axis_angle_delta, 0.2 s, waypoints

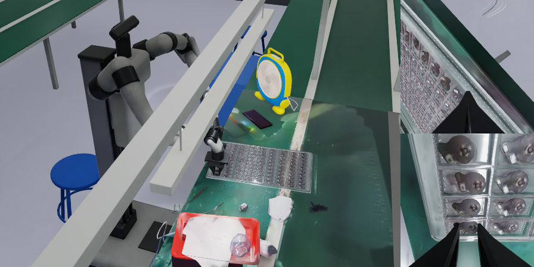R 385 15 19, -1 0 -100, 100 10 -1, 21. L 328 212 21, 39 -51 -77, -46 61 -64, 0. Camera 825 -1459 1285, -27 78 -56, 94 33 0

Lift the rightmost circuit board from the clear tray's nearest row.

right position: -0.1 -0.1 0.5; rotation: -0.46 0.81 -0.35 0.3; gripper: 1.9
left position: -0.1 -0.1 -0.2; rotation: 0.72 0.40 0.57 0.6
